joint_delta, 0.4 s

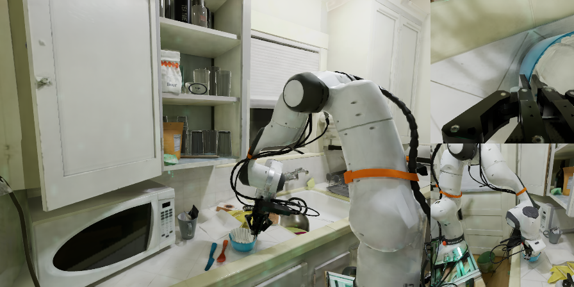R joints -27 16 -16 -138 45 149 -29, 367 -314 43, 21 18 -96, 78 57 27, 8. Camera 179 560 541, 39 -91 -10, -92 -39 0

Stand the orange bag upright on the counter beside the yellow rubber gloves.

R501500499503496497501539
